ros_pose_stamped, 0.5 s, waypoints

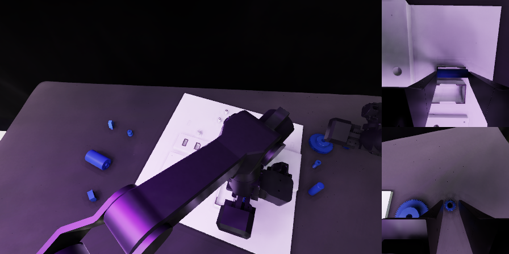R 491 -393 38, 55 -16 -82, -28 -96 0, 25. L 311 -81 48, -7 -20 -98, -95 30 1, 47. Camera 153 27 540, 58 4 -82, 6 -100 0
right_pose: {position: {x: 0.4914, y: -0.3932, z: 0.0376}, orientation: {x: 0.945, y: -0.137, z: 0.296, w: 0.043}}
right_gripper: {position: 0.0247}
left_pose: {position: {x: 0.3114, y: -0.0815, z: 0.0479}, orientation: {x: 0.590, y: -0.801, z: 0.060, w: 0.086}}
left_gripper: {position: 0.0472}

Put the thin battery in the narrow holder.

right_pose: {position: {x: 0.4915, y: -0.3921, z: 0.0306}, orientation: {x: 0.945, y: -0.130, z: 0.298, w: 0.043}}
right_gripper: {position: 0.0245}
left_pose: {position: {x: 0.3116, y: -0.0817, z: 0.0385}, orientation: {x: 0.588, y: -0.802, z: 0.059, w: 0.086}}
left_gripper: {position: 0.0440}
